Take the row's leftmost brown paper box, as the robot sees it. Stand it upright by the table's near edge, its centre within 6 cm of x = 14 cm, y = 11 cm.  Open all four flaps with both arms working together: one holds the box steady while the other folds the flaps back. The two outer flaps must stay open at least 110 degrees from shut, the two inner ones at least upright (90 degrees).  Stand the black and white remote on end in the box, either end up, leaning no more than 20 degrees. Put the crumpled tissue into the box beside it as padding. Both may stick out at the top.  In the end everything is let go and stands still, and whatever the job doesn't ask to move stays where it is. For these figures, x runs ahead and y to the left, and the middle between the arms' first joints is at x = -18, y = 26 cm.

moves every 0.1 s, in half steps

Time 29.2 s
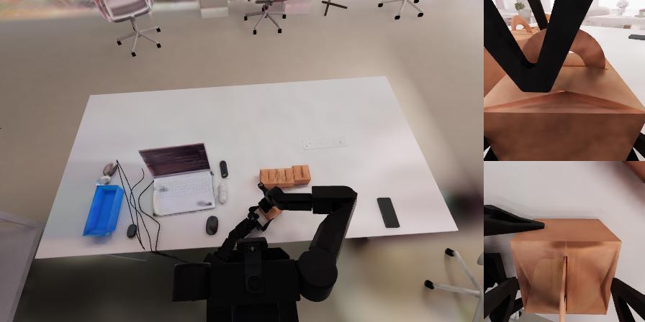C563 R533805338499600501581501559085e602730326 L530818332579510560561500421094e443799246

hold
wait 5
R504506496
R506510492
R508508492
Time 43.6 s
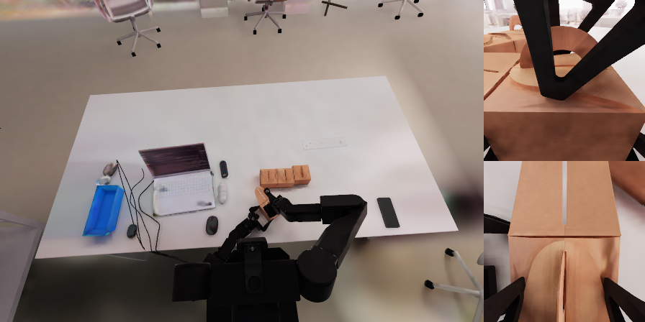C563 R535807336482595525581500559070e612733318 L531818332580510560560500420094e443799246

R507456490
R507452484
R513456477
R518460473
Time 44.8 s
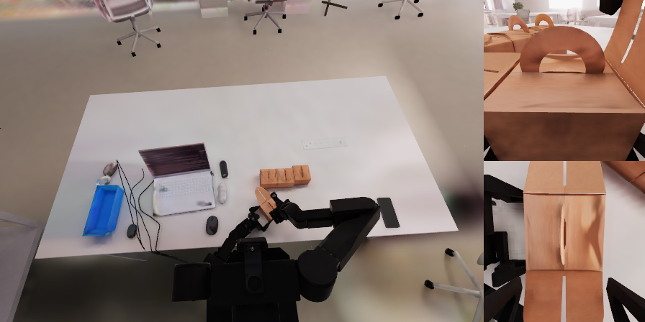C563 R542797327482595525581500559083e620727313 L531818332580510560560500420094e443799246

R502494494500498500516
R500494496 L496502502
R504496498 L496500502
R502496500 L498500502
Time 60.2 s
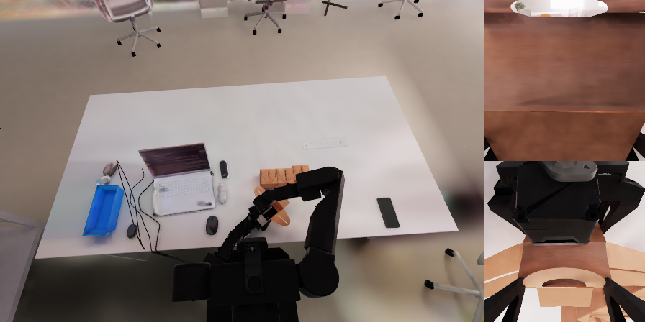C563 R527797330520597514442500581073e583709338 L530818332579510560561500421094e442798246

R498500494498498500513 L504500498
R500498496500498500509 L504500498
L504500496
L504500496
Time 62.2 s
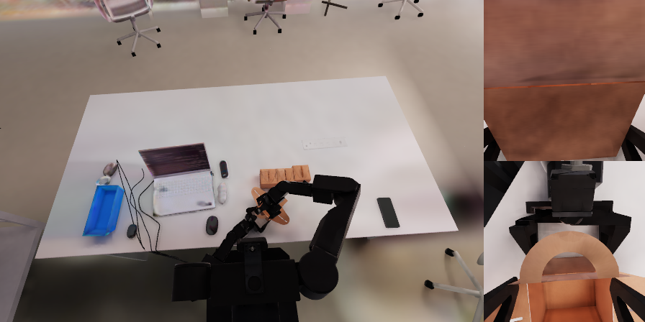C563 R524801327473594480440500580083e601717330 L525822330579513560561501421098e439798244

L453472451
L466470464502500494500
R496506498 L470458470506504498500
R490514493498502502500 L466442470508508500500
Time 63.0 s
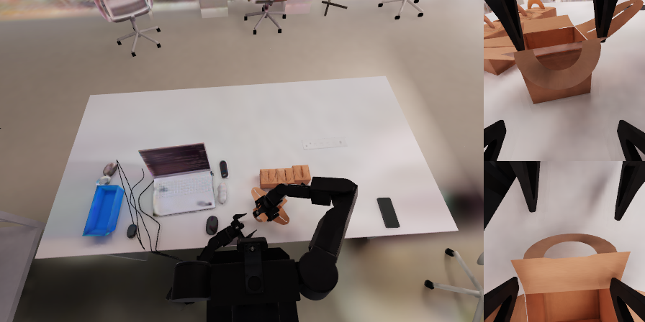C563 R522805324472594478440501580083e600719330 L507814318583525550549512414098e418791236

R515454517 L489420525521518513500
R522436529 L495436522517516511500
R538438544504504504500 L497446520515518511495
R548450537500502508500 L495456522515520513495
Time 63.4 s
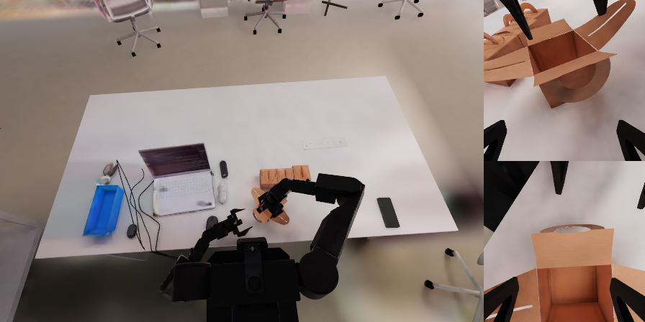C563 R527796327470592475439502579083e604713328 L503808322584533543537524410096e411788245

R550460541500504506500 L497458526515518513491
R555468553500506506500 L499464526513518513491
R559474557500506508500 L505468522513520513492
R563480558500508506500 L503472526513518513500
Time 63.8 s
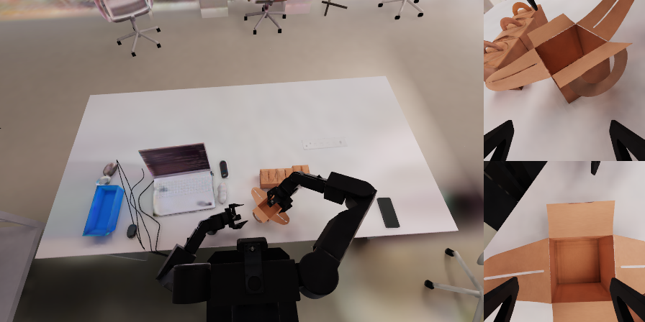C563 R538791332466589471439502579083e612710323 L499805328584540537524534409084e407784256

R565480556500508506500 L498482528511518515500
R561478553498506508500 L496492528509520519500
R561480551498508508500 L496490530511518517500
R561480551497510510500 L496490534511518517500
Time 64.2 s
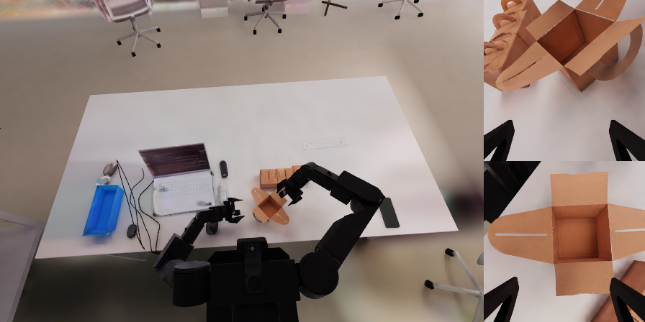C563 R549786341460586469438500579083e617709318 L496805334581550530508541409084e404780267

R564484544493508510500 L498496530509520517500
R562486541494508508500e511478491 L498494532511518517500
R560484543496506508500e502462498 L496494530511518517500
R572482542496504504500 L496494530511520519500
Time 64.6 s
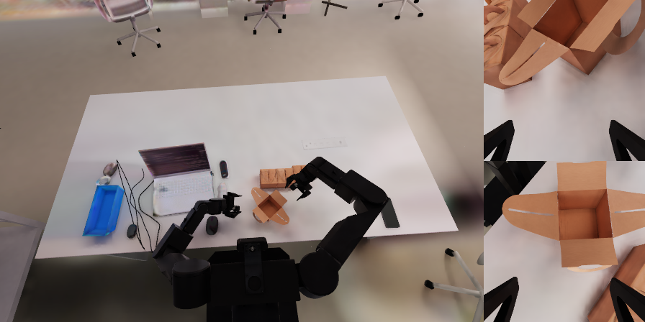C563 R560783347454581464439500579083e619706316 L493806341577559524492546411084e403775278

R568480542496508506500 L498492532509518519500
R572486540496506504500 L498492532509518517500
R574482542496504504500 L498496530511520517500
R570482542496506504500e483464511 L498496528509520517500
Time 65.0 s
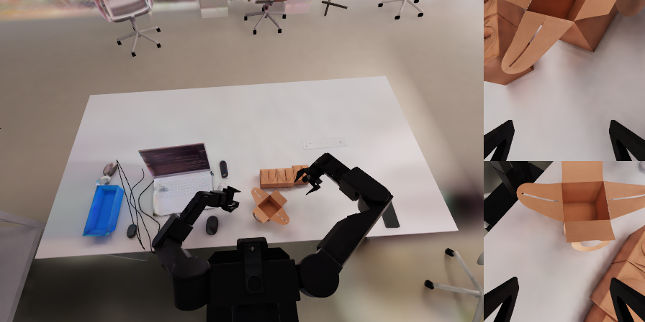C563 R572780353448576461439499579083e618701316 L490806348571568519476548416084e403768289

R544490530498506500500 L494494534511522521500
R521498517500504494500 L490498542513526527500
R501498510 L489496547512526529500
R500496506 L491496548512526529500
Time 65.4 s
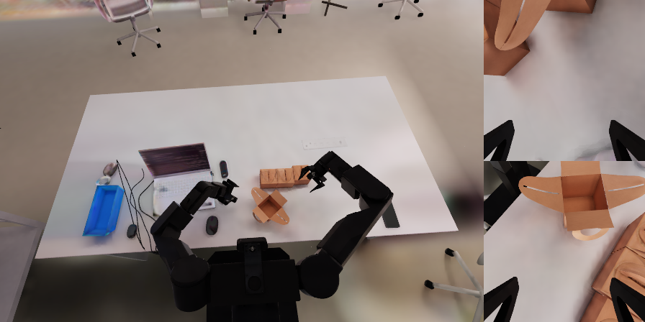C563 R576780355447575461441500581083e617699317 L484807357558580516455548425084e403758301

R502496506 L496498544511528527500
R502496506 L496500542511528527500
R502496506 L502498544512528529500
R500498504 L508498542510530529500
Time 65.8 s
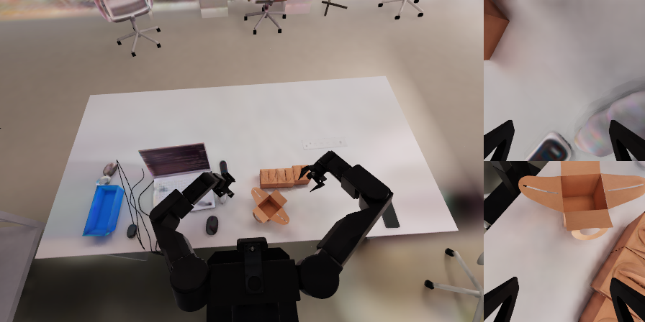C563 R576779356447576461441500581083e617698317 L477809367542590513434541437084e406745312

L510498541511530527500
L504500544512528529500
L500502542510528529500
L502502542510528529500
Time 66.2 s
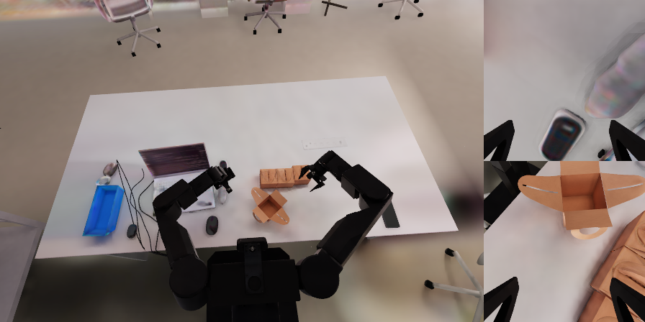C563 R576779356447576462441500581083e617698317 L473810377526595515417530452084e413734322

L504500544510528529500
L502500542510530529500
L502500542510528529500
L504500534509522525500
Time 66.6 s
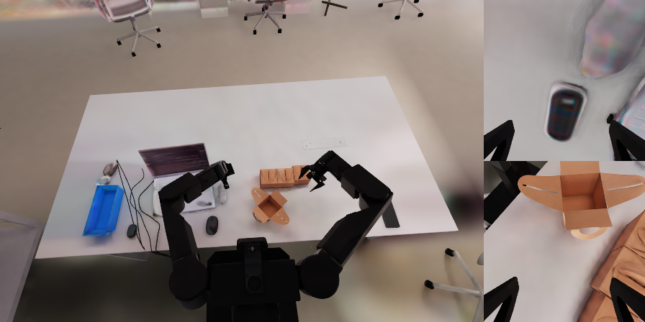C563 R576779356447576462441500581083e617698317 L468810386509598520407515468084e421726328

L511500527507518518500
L517498511501514510500
L517494511501512510500
L517494515503514510500
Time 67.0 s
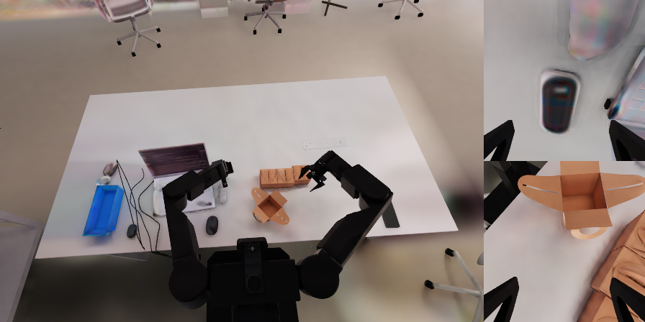C563 R576779356447576462441500581083e617698317 L466811390502598522404508473084e426724330

L523494513503514510500
L521494511503514510500
L522496509504514508500
L519494511504514508500
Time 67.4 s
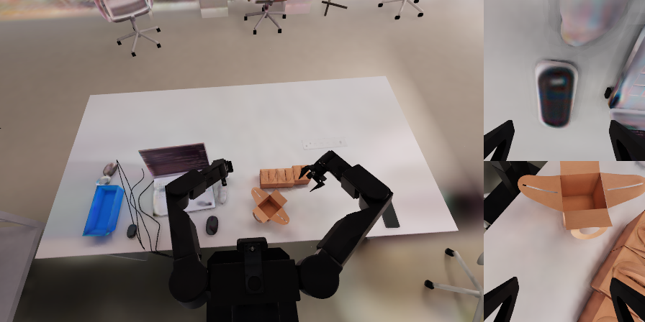C563 R576779356447576462441500581083e617698317 L464812393498597524402503478084e428723331

L522494509504512508500
L526492505502510504500
L530494500500510502500
L528494500500508502500
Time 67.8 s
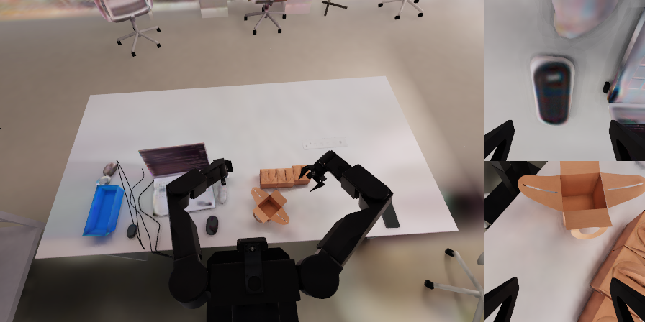C563 R576779356448576462441500581083e617698317 L464812394496597525402501480084e430723332

L528492498500508502500
L530492498500508500500
L530492498500508500500
L526494497
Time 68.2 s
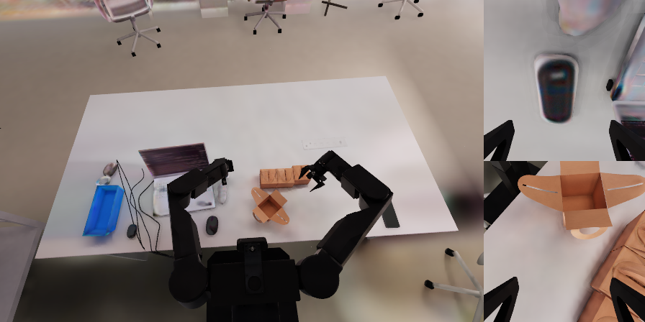C563 R576779356448576462441500581083e617698317 L465811394496597525402500481084e431723332

L516498495
L508500494
hold
hold
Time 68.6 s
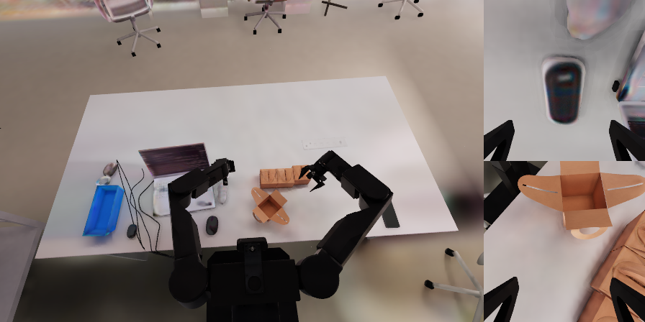C563 R576779356448576462441500581083e617698317 L467811394496597525401501483084e432722332

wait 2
L498530496
L496558494
L495578486
L491590477494496502500
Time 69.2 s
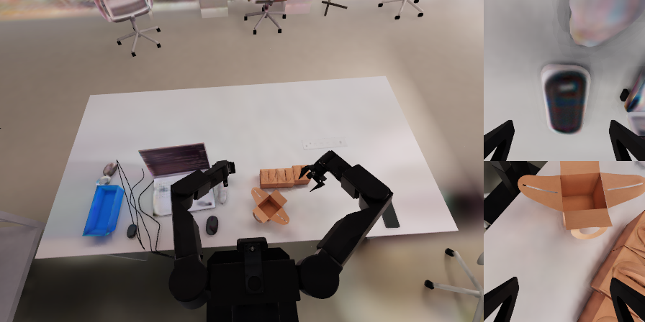C563 R576779356448576462441500581083e617698317 L468818394497596526401501485084e433727332

L493574484
L492558494
L492544496
L492540492
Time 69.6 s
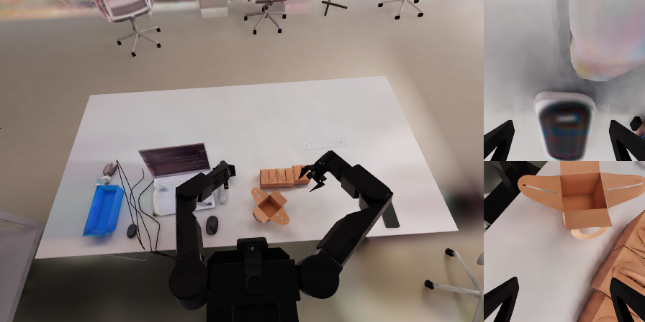C563 R576779356448576462441500581083e617698317 L468825394497596526401501484084e437732331

L493530490
L495524490
L497518490498498500492
L497518490498498500492
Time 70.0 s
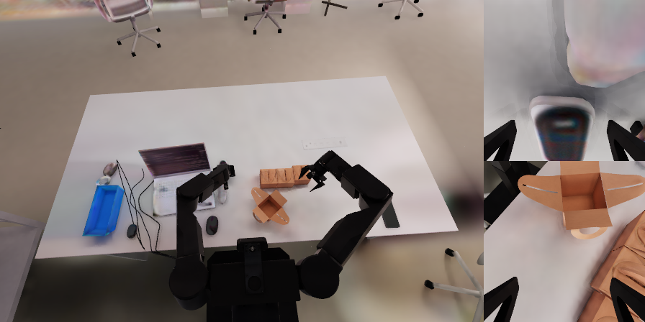C563 R576779356448576462441500581083e617698317 L467826394496596526401501484078e437733331

L497520488498498500485
L497520488498498500485
L499516490496498500485
L498506496498500500485
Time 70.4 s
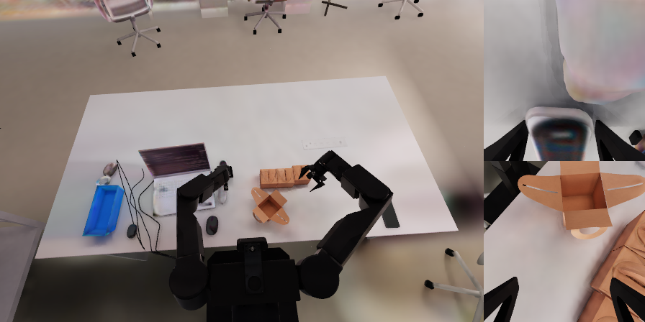C563 R576779356448576462441500581083e617698317 L467828393496597525401500483056e437734331

L500504498500500500485
L500504498500500500485
L500504496500500500492
L500504496500500500492
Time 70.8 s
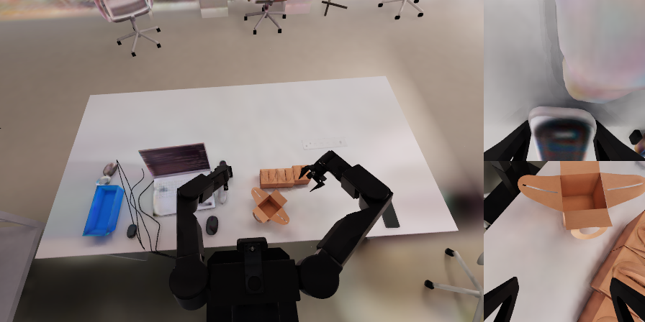C563 R576779356448576462441500581083e617698317 L467828393496597526401500483053e437734331

L504480494498500500492
L504456492
L510434497
L505416510
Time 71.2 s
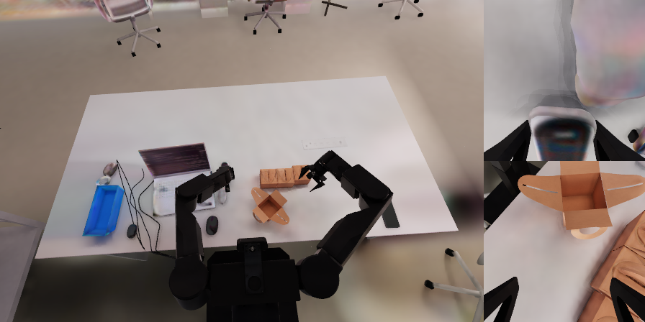C563 R576779356448576462441500581083e617698317 L469824389495597523401499484053e436732331

L493432520506500498490
L493460516
L494482508
L494484508
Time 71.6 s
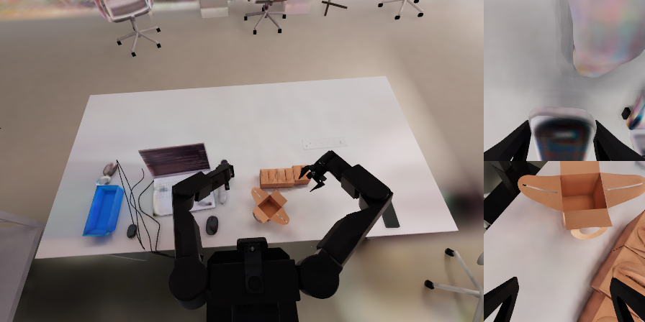C563 R576779356448576462441500581083e617698317 L469820390495597524401499485053e434728332

L491484510
L491484510
L491482510
L495484510
L500490506
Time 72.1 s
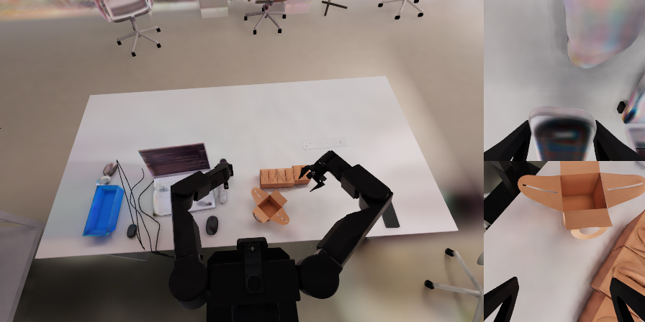C563 R576779356448576462441500581083e617698317 L468818391495597525401499484053e433727332

L502496502
hold
hold
L523472481486494493490
L544444460473490486490
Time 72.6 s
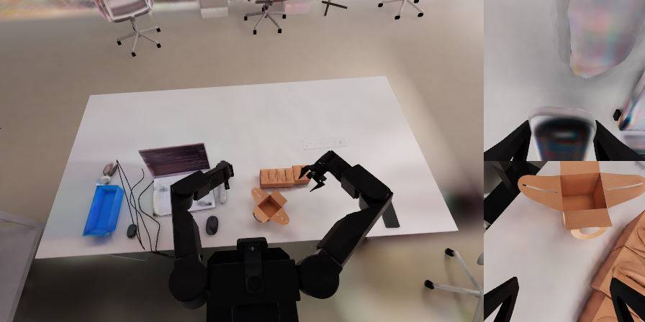C563 R576779356448576462441500581083e617698317 L470816387497599516402501480053e433725332

L562420463473494482490
L564420461473492482490
L562428457471492484490
L565432455469494484490
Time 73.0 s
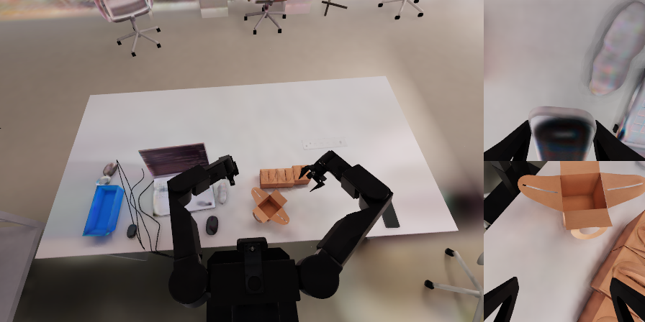C563 R576779356448576462441500581083e617698317 L478802379508600496405506470053e432717333

L570428458471494484490
L572428458473494484490
L571434454471494484490
L571440452471492484490
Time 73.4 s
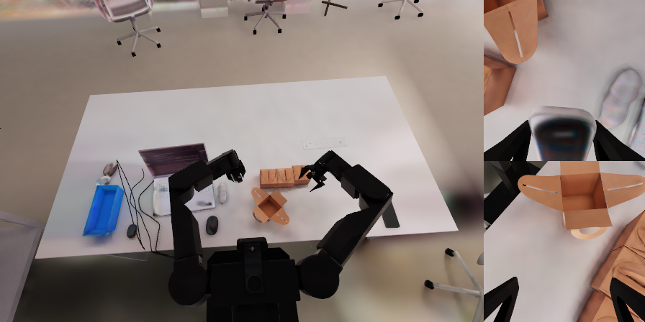C563 R576779356448576462441500581083e617698317 L491786368522593471409509459053e435710334

L569452456475492487490
L566462458475494487490
L554474465481498489490
L554482467483496489490
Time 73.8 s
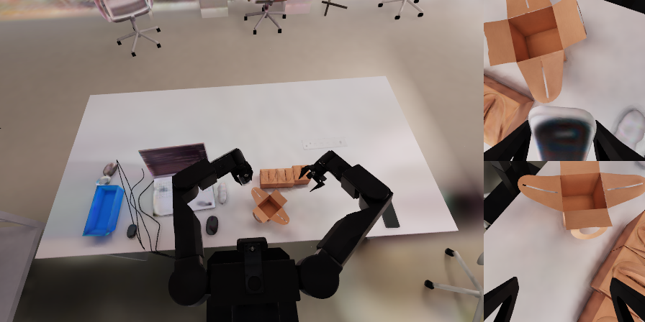C563 R576779356448576462441500581083e617698317 L502779360532585458412510453053e439710335

L558484457477492489490
L554492461479494489490e526510503
L559508453477496489490e530522504
L552514457476494493490
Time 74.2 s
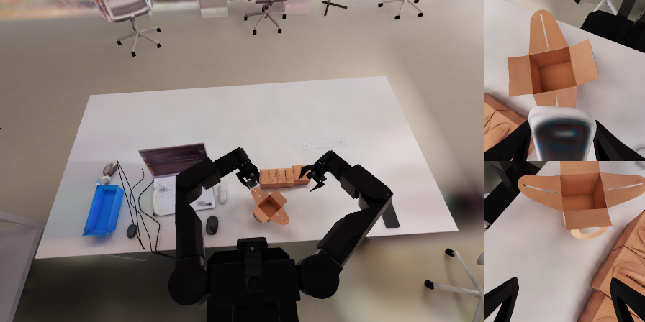C563 R576779356448576462441500581083e617698317 L512774352541575448416510447053e441711335

L552514457474492491490
L559514453477492489490
L565510449475492489490
L563510451475494487490e528538498
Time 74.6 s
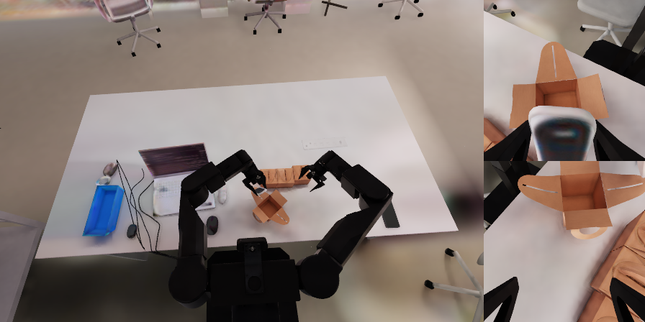C563 R576779356448576462441500581083e617698317 L522773343551560439420507441053e444722335

L563516449473494486490e530536498
L548530459480492497490
L553524455472490492490
L551548455476494491490e532546492
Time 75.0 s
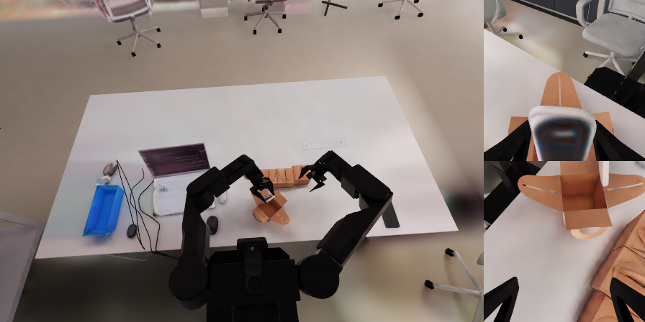C563 R576779356448576462441500581083e617698317 L532776335559547434424504435053e448730334

L544562466484496493490e536520496
L513566477494500506490
L513566485
L515574481494500500490e532520496
